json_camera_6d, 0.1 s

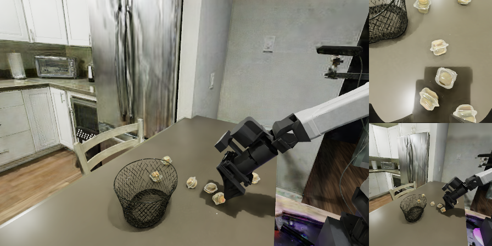R 143 213 575, -57 63 52, 46 -29 84, 57. Camera 444, 7 -94 -35
{"arm": {"position": [0.143, 0.213, 0.575], "rotation": [-0.683, -0.720, 0.124, 0.456, -0.287, 0.842], "gripper": 0.057}}

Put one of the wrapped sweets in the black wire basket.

{"arm": {"position": [0.129, 0.229, 0.587], "rotation": [-0.673, -0.731, 0.116, 0.456, -0.286, 0.843], "gripper": 0.052}}
